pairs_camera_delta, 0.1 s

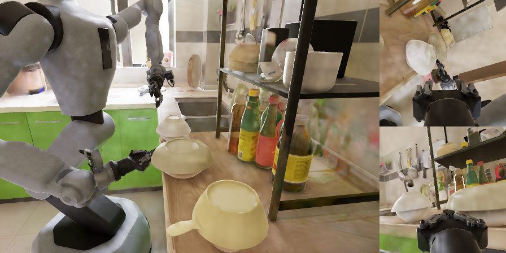R -90 81 785, 83 -33 45, 55 39 -73, 0. L -158 -112 995, 6 63 -78, -31 -73 -61, 59. Camera 392, 1 -94 -35

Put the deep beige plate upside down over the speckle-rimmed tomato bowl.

R: position x=-2 y=+0 z=-1 rotation rx=-0.1 ry=+0.3 rz=-0.1 grip=+1 | L: position x=+0 y=+0 z=+0 rotation rx=+0.0 ry=-0.1 rz=+0.0 grip=+1
